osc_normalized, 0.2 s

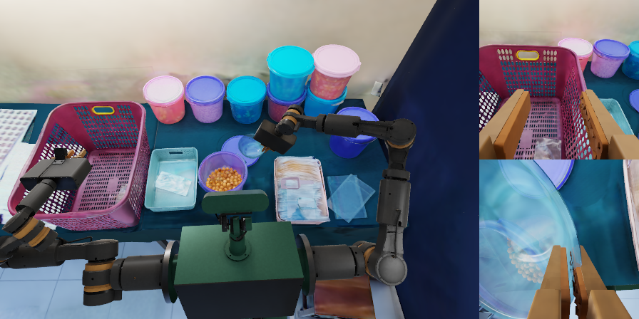R 474 -130 254, 13 28 -95, -40 -86 -31, 2. L 335 488 485, 93 -3 -37, -3 -100 1, 30. Camera -149 -7 1153, 54 -2 -84, -5 -100 -1

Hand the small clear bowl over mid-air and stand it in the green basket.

[-0.064, 0.180, 0.120, -0.001, 0.005, 0.210, 1.00, 0.000, 0.000, 0.000, 0.000, 0.000, 0.000, 0.19]
